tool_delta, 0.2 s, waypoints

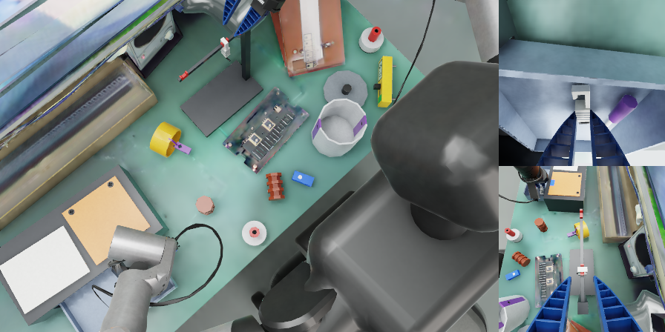R -30 862 457, -47 77 -42, -67 0 74, 30. L -285 1170 -66, -29 91 -30, 73 0 -69, 15. Camera 1202, 0 98 19, 100 0 0

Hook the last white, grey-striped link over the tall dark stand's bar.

R501500499500500500501 L500500500500500500485
